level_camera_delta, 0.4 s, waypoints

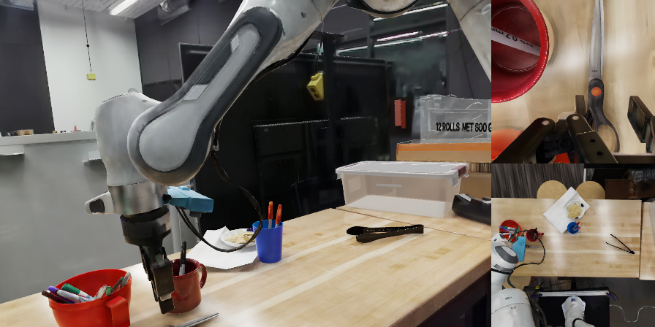R -160 280 526, 9 99 6, 47 2 -88, 42. Camera 350, -1 11 99, 100 7 0

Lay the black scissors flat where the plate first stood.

R495550501499501497500
